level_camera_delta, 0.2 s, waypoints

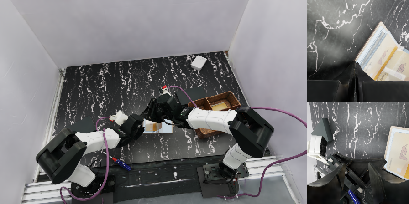R -57 775 414, -68 56 48, 68 73 11, 39. L -83 873 388, 11 76 64, 62 -56 56, 0. Camera 891, -2 84 54, 100 2 0

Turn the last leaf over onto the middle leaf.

R514532506499506486501 L497508498498500503500
